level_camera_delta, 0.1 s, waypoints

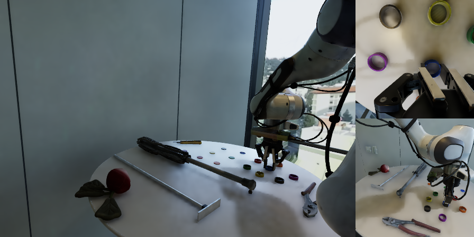R 412 331 805, 0 100 0, -70 0 71, 32. Camera 347, 1 16 99, 100 -4 0

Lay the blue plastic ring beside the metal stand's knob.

R465439451500500500468
